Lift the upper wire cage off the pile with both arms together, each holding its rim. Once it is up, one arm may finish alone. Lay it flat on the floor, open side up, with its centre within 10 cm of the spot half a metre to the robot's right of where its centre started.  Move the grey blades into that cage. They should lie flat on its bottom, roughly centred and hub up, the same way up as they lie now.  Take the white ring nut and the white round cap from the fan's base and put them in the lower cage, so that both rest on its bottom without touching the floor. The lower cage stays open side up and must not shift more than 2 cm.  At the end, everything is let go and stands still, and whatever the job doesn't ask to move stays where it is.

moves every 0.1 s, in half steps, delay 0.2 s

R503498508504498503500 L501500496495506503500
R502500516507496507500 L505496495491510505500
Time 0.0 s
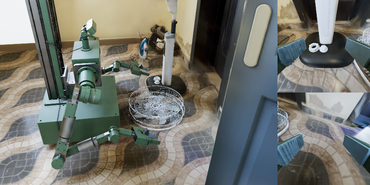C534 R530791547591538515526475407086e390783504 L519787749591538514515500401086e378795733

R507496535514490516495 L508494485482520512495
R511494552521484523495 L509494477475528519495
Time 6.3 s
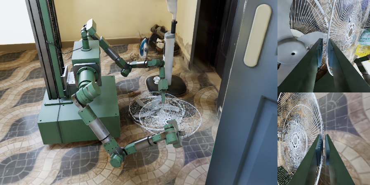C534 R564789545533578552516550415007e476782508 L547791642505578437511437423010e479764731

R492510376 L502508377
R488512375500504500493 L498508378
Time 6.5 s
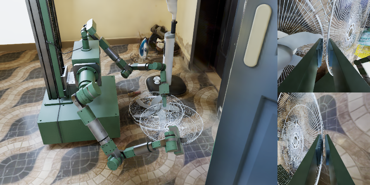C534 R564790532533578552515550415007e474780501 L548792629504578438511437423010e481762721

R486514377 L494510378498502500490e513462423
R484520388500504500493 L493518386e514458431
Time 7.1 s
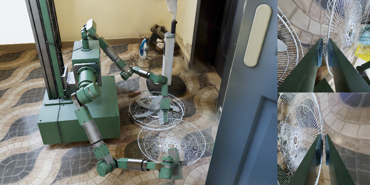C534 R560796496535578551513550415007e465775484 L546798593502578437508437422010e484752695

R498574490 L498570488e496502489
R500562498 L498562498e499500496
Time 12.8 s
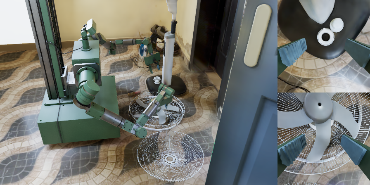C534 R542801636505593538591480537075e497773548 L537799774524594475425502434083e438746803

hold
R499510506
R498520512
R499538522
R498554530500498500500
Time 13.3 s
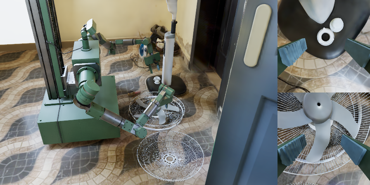C534 R542802636505592538591480537075e497774549 L537800774524594475425502434083e438746803

R497560532
R499564534
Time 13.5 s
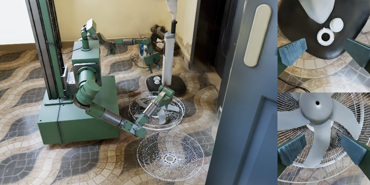C534 R543807639505592538590479537075e496775550 L537799774524594475425502434083e438746803

R498550530
R494536525
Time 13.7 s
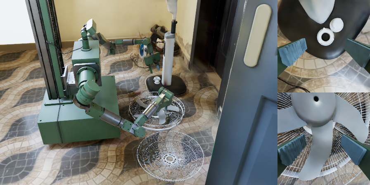C534 R543812642505592538590479538075e494776552 L537799774524594475425502434083e438746803

R495520519
R496510512
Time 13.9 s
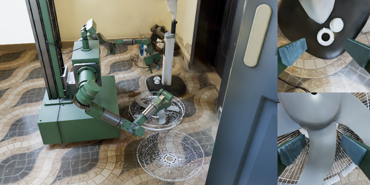C534 R542818645505592538590480538075e492777554 L537799774524594475425502434083e438746803

R499504504500498500460
R500502502500498500460
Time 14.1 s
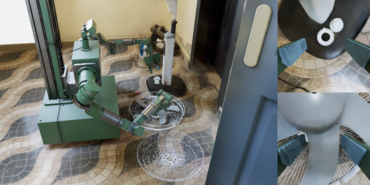C534 R542820647505592538590480538075e492777555 L537799774524594475425502434083e438746803

R500500500500500500460
R500500500500500500460
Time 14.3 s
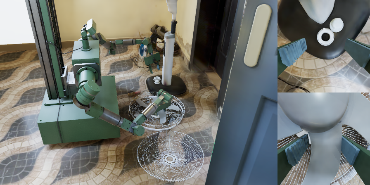C534 R542820647505592538590479539060e492777556 L537799774524594475425502434083e438746803

R500500500500502500460
R500500500500502500460
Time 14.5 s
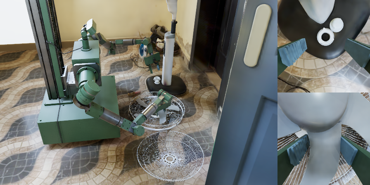C534 R542821648505592538590479539059e492777556 L537799774524594475425502434083e438746803

hold
hold
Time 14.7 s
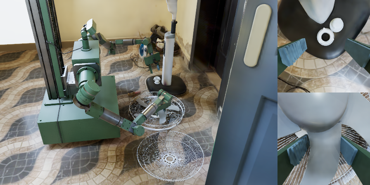C534 R542821648505592538590479539059e492777556 L537799774524594475425502434083e438746803

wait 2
R500492500
R500486500
R500472498
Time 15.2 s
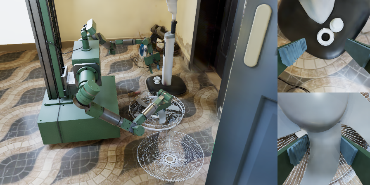C534 R542820647505592538590479538059e492777556 L537799774524594475425502434083e438746803

R501458496
R505444479
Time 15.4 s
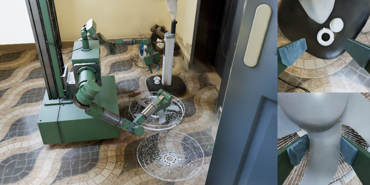C534 R541819647504593537590480538059e492776556 L537799774524594475425502434083e438746803

R508438463
R514440435
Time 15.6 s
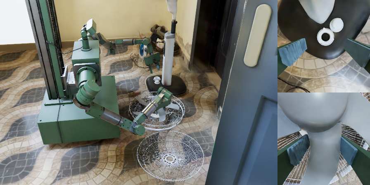C534 R541814646504593538590480538059e493775555 L537799774524594475425502434083e438746803

R514450417
R519462398
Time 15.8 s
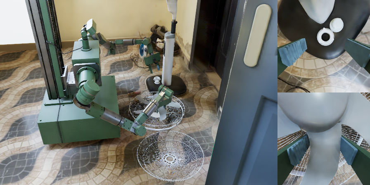C534 R542808641504593538590480538059e495774552 L537799774524594475425502434083e438746803

R521474388
R519482384
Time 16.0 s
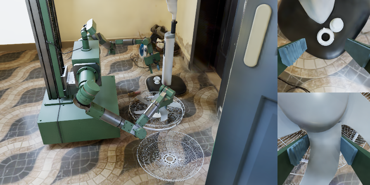C534 R544802632504593538590480539059e497774546 L537799774524594475425502434083e438746803

R520486380
R520490378
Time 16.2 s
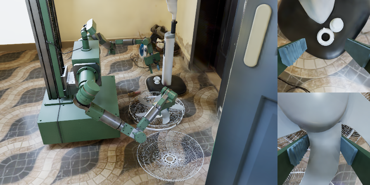C534 R546799620505592538590480539059e497774538 L537799774524594475425502434083e438746803

R520494378
R520498380
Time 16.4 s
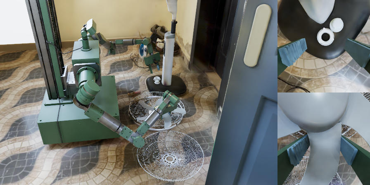C534 R548798607505592538590480539059e496774529 L537799774524594475425502434083e438746803

R519498382
R520500378
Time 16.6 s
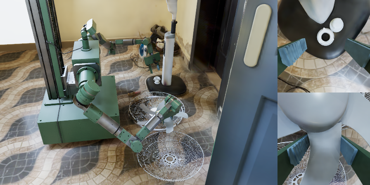C534 R550797595505592538590480539059e495774520 L537799774524594475425502434083e438746803

R520504380
R520508380
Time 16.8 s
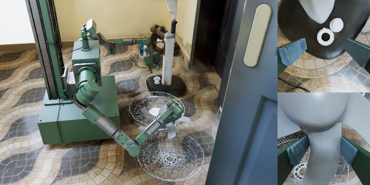C534 R552797582505592538590480539059e493773512 L537799774524594475425502434083e438746803

R519508382
R518514381
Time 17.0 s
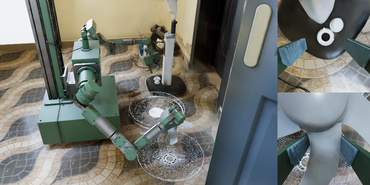C534 R554797569505592538590480539059e490771504 L537799774524594475425502434083e438746803

R518516381
R517526385
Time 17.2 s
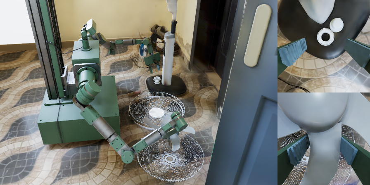C534 R556799557505592538590480539059e487770496 L537799774524594475425502434083e438746803

R518532393
R513534415
